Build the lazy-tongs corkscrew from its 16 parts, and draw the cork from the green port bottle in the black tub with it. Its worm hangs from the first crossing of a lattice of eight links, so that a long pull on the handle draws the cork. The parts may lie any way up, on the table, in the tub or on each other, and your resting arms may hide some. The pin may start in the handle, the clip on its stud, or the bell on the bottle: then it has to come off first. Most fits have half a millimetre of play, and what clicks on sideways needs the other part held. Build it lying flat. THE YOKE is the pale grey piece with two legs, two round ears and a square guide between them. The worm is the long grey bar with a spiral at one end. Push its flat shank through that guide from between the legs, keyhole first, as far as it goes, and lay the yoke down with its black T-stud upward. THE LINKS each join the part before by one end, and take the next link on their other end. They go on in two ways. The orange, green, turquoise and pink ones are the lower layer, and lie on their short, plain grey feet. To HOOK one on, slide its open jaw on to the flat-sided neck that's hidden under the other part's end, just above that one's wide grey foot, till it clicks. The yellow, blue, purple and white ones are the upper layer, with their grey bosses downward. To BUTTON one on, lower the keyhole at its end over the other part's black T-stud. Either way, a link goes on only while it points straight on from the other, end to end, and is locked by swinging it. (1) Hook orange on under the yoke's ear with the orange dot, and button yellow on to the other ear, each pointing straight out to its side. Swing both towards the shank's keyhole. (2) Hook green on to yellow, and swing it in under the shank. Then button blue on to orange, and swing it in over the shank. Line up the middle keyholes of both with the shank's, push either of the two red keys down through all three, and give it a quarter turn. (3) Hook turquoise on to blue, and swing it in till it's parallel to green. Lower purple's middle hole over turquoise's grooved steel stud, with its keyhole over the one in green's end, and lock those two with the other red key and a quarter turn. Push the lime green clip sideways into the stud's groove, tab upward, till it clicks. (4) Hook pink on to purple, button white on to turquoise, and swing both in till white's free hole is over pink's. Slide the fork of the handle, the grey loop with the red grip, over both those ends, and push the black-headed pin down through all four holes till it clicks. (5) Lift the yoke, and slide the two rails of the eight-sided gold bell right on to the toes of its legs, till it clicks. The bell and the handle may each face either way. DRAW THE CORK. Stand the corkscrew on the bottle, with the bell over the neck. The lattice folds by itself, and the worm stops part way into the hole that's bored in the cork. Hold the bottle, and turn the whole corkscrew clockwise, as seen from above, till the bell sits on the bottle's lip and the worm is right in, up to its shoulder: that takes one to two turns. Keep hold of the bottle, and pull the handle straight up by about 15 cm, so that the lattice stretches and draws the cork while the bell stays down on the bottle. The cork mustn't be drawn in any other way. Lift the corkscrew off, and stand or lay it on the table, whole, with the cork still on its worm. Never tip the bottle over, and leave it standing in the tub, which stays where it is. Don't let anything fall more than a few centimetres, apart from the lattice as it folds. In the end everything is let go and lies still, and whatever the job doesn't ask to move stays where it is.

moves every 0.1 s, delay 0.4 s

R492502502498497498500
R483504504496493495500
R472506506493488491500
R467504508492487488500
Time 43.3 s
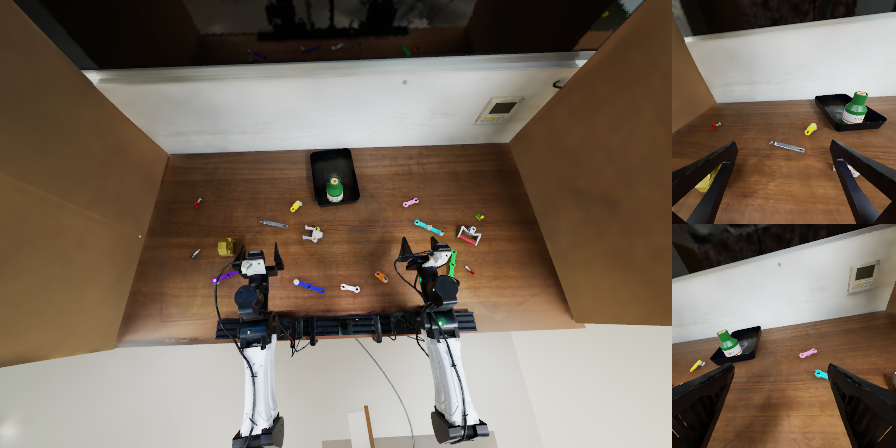C569 R562682308496510599598519502096 L436681304490511599599506509096

R464498509493486487500
R464489511495486487500
R465486512497486487500
R464487513497485487500
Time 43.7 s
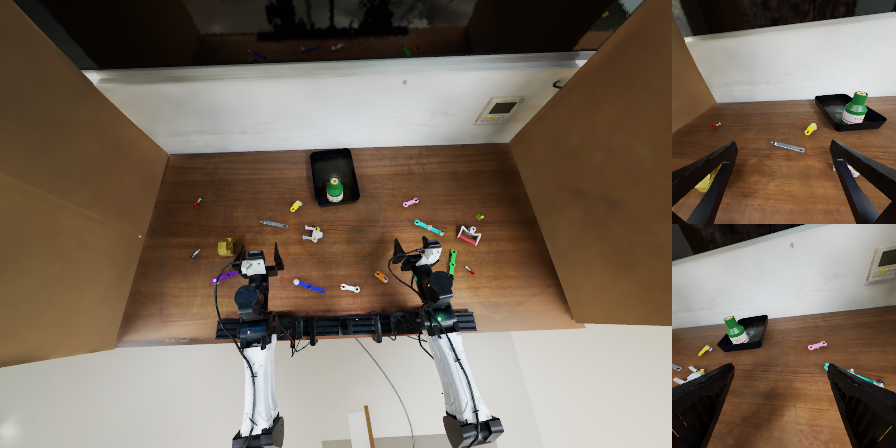C569 R555688309486521597598515511096 L436681304490511599599506509096

R462487513497484487500
R460486514497484488500
R458486515497483489500
R458488514496482489500
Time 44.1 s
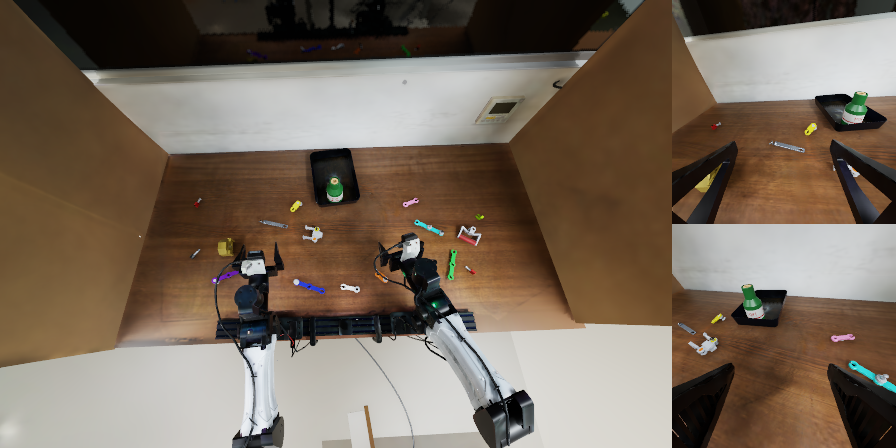C569 R543693310473538588596504528096 L436681304490511599599506509096

R457492513495482489500
R454490513495481490500
R453491513495480490500
R453491513495480491500
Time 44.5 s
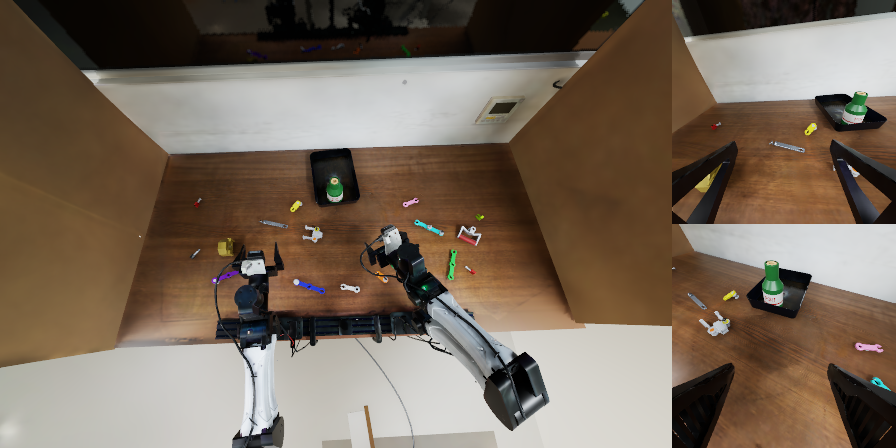C569 R531696313465553578590495544096 L436681304490511599599506509096

R452492512495480491469
R452493512494480491469
R451493512494479492485
R451493513494479492500
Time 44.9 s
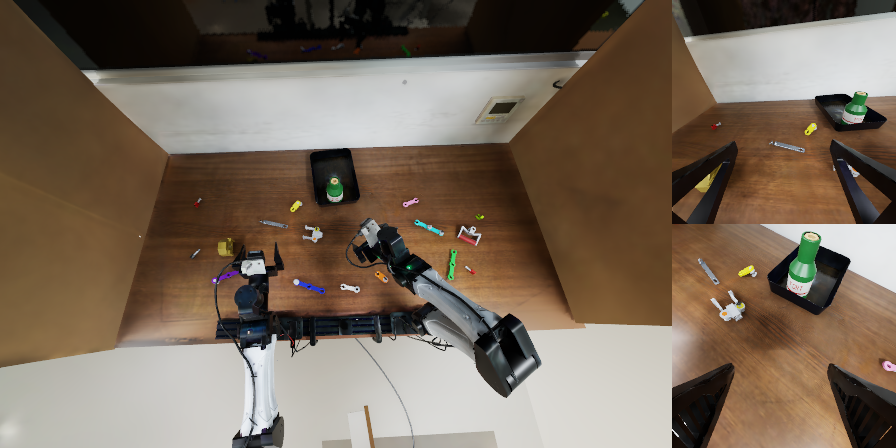C569 R519699316461568563579489560096 L436681304490511599599506509096

R450494512494479492500
R450495512494479492500
R450496512494479493500
R450496512493479493500
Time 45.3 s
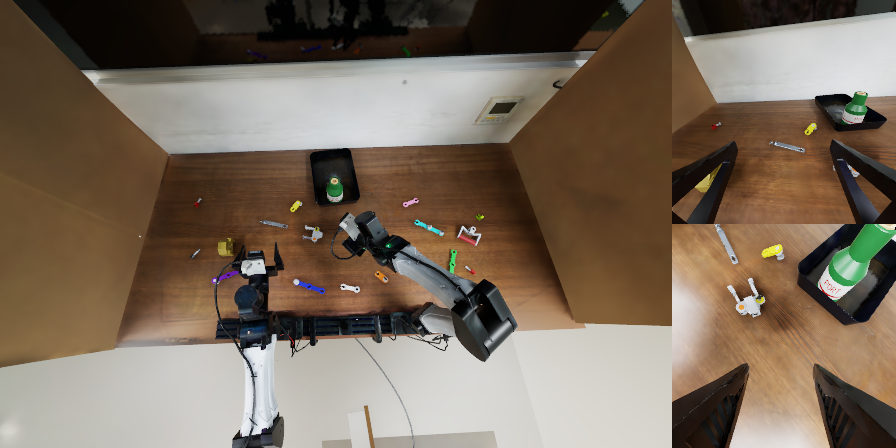C569 R507702318462581545564489576066 L436681304490511599599506509096

R450497512493479493500
R450498511494480494500
R462496509497485498500
R467499507498487499500
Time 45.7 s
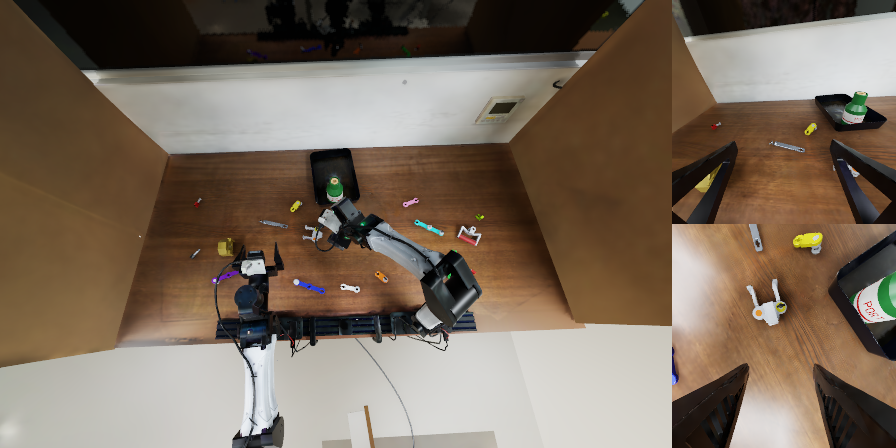C569 R495705321467591526547492588066 L436681304490511599599506509096

R471501506497489499500
R470503506498490499500
R474505504498491500500
R479504503499493501500
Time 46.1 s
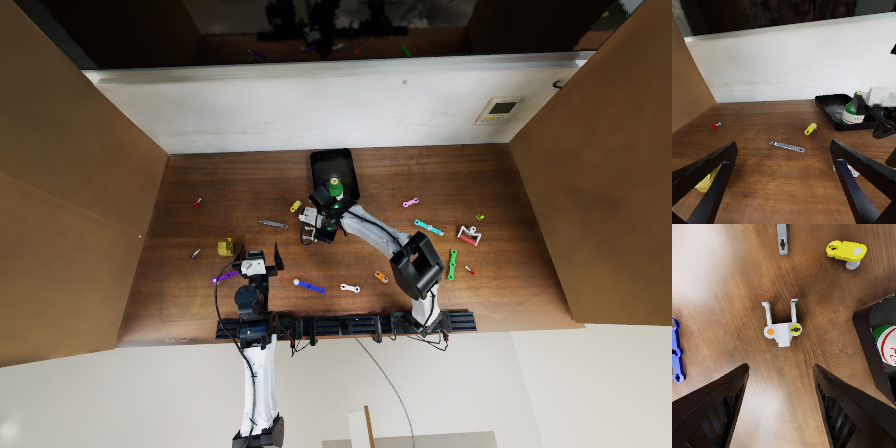C569 R484707323474596511531497595066 L436681304490511599599506509096

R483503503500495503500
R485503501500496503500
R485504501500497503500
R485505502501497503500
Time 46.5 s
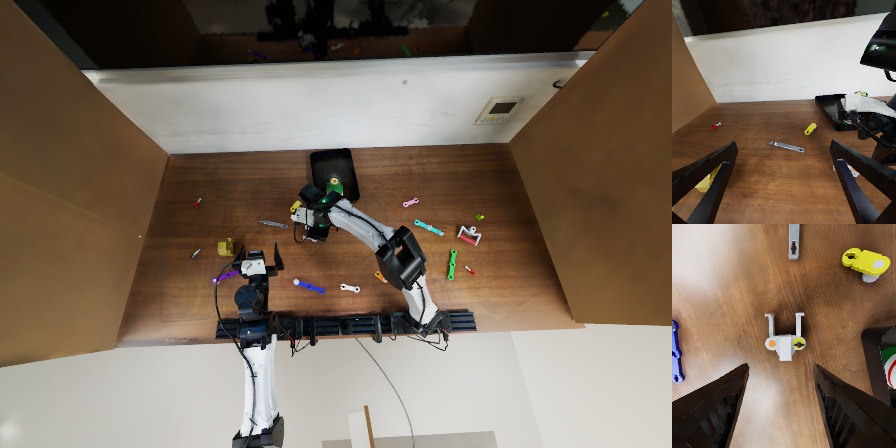C569 R478710325477597505524500597066 L436681304490511599599506509096

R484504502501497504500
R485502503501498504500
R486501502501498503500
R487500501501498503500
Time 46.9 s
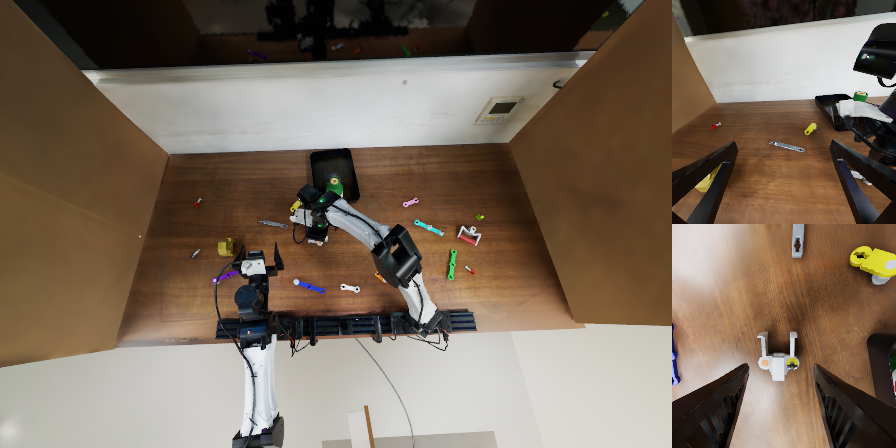C569 R478712325478598504522501598066 L436681304490511599599506509096

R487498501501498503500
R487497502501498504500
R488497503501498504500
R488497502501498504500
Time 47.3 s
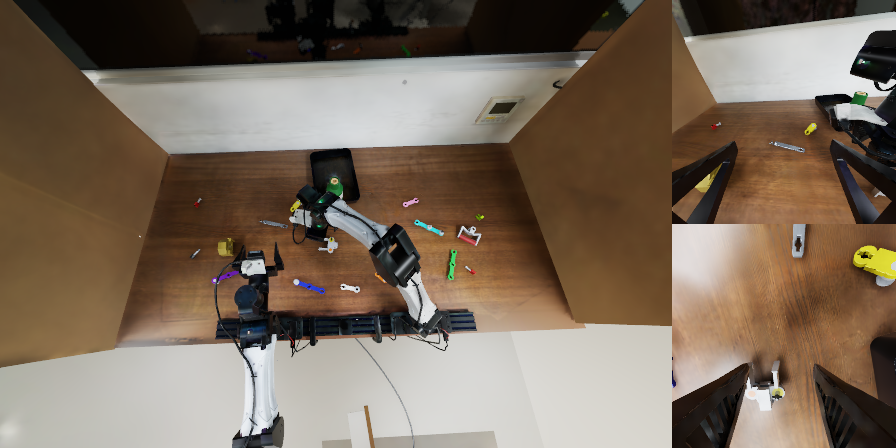C569 R477714325478598504521501598066 L436681304490511599599506509096

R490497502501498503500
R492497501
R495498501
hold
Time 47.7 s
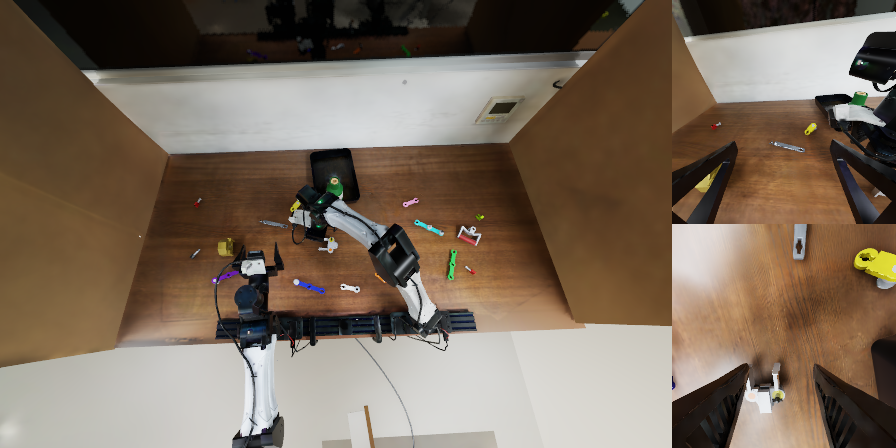C569 R476714325477597504521501598066 L436681304490511599599506509096

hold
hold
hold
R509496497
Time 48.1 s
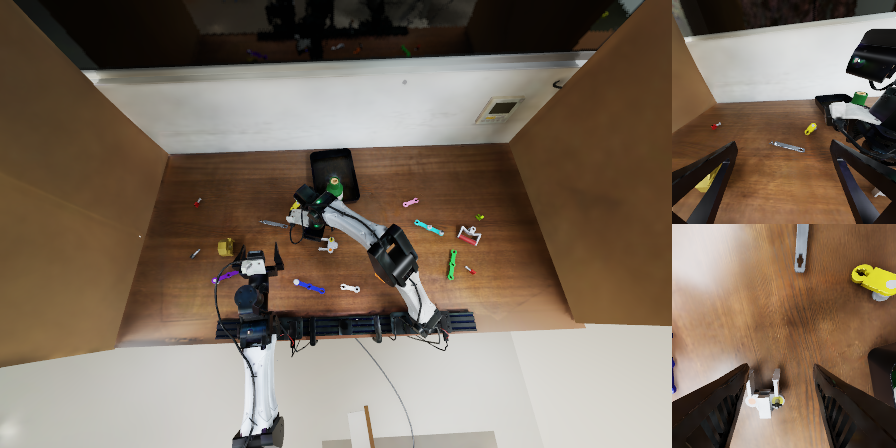C569 R474713325475597504520501598066 L436681304490511599599506509096

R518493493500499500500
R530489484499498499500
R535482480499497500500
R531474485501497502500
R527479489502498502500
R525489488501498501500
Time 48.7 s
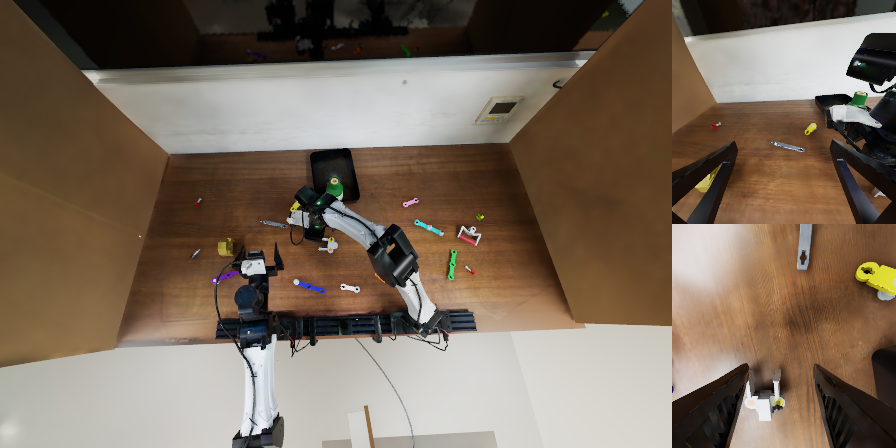C569 R475715324476597503518502598065 L436681304490511599599506509096

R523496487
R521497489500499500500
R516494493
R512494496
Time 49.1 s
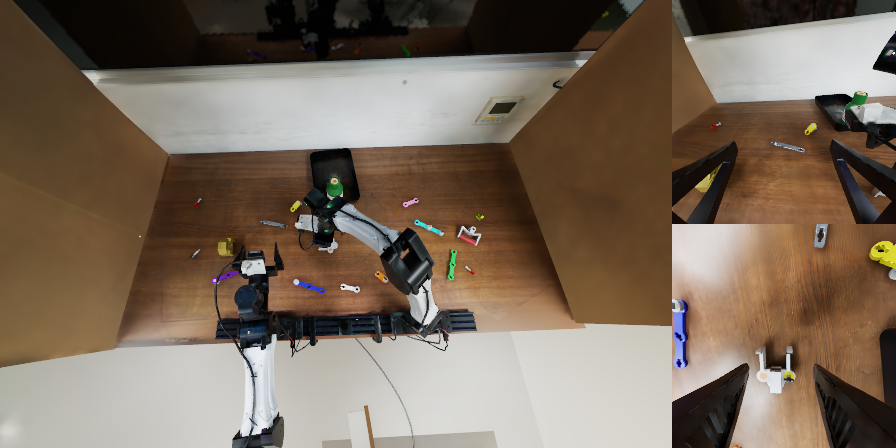C569 R482711319475597502514502599065 L436681304490511599599506509096

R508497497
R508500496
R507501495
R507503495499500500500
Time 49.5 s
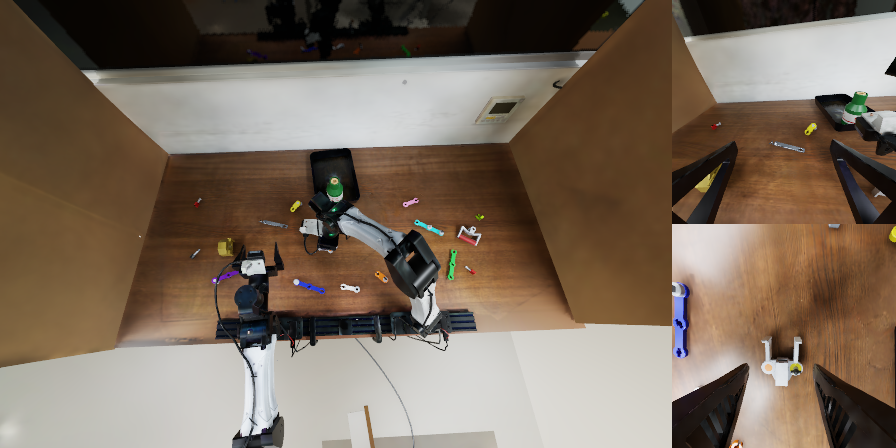C569 R486712316476597501512502599066 L436681304490511599599506509096

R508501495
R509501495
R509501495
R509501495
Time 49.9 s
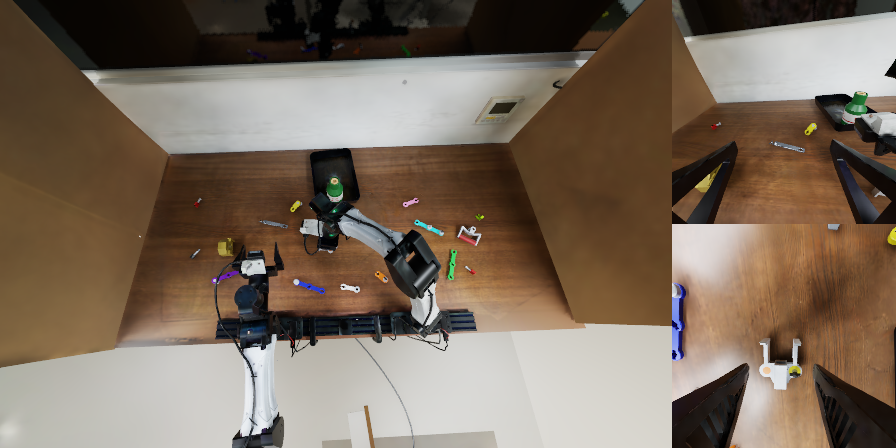C569 R485713317474597502512501599066 L436681304490511599599506509096

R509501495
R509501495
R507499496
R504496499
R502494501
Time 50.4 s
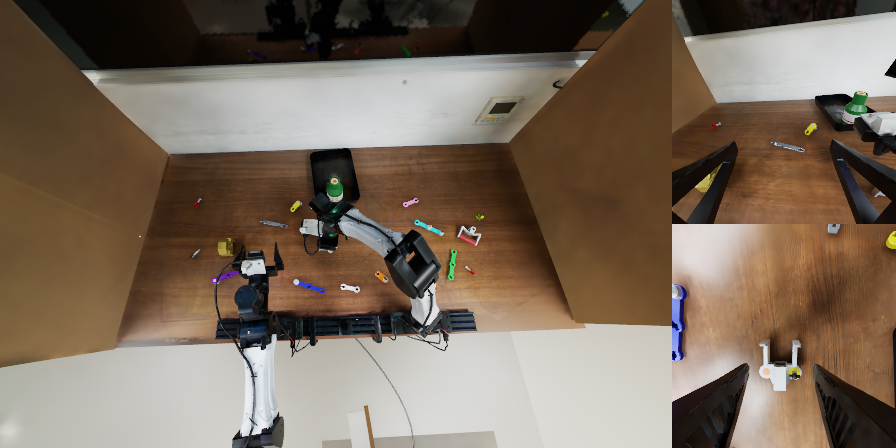C569 R485714316474597502511501599065 L436681304490511599599506509096

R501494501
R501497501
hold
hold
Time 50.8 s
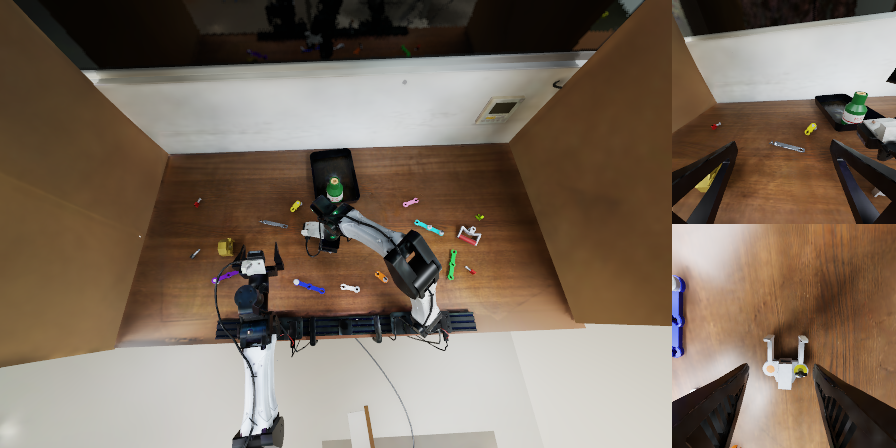C569 R487715315475597500511503599065 L436681304490511599599506509096

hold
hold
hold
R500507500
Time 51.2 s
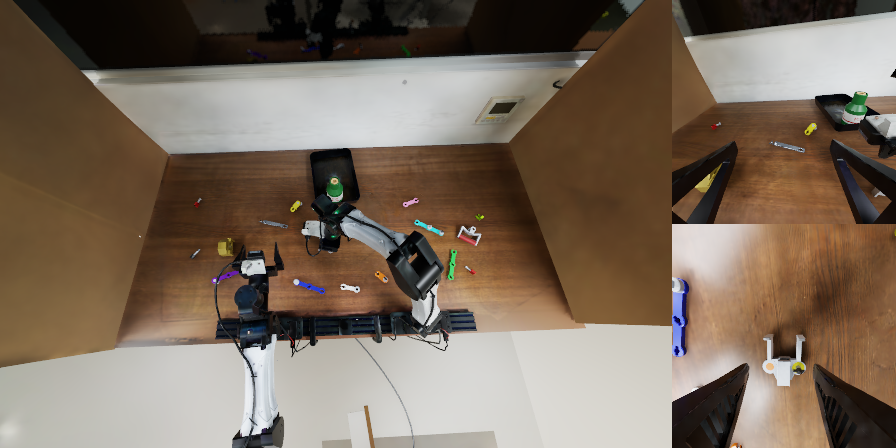C569 R487714315475597501512502599065 L436681304490511599599506509096

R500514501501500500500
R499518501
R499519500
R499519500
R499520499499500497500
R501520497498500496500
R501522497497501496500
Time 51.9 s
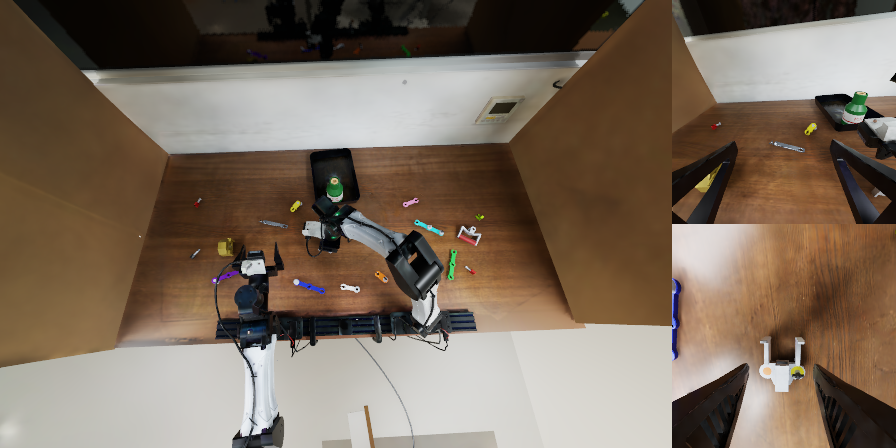C569 R486716316473596503512500599065 L436681304490511599599506509096

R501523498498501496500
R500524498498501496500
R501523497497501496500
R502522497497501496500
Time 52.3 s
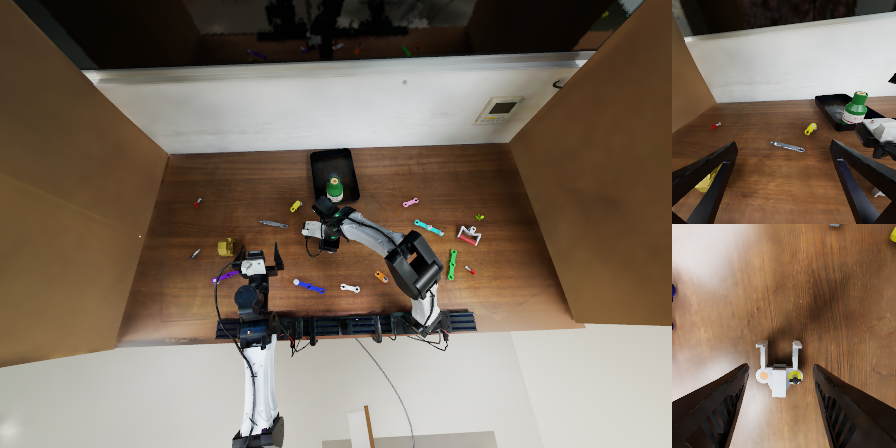C569 R486717317472596504512499599065 L436681304490511599599506509096

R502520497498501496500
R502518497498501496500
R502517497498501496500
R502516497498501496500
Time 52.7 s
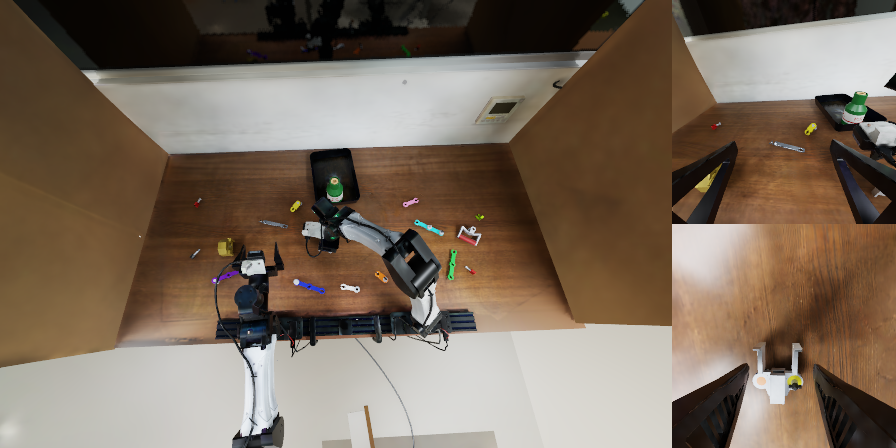C569 R485719317472596504512499599065 L436681304490511599599506509096

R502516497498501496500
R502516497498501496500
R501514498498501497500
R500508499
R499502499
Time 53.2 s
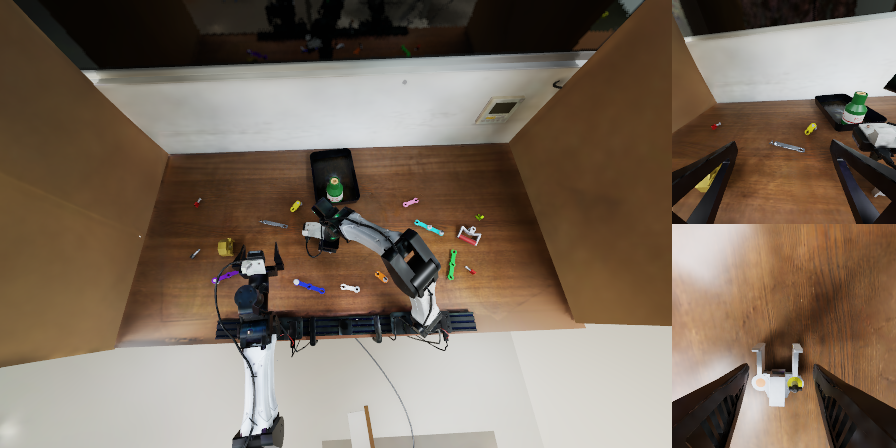C569 R485720317472596504512499599065 L436681304490511599599506509096

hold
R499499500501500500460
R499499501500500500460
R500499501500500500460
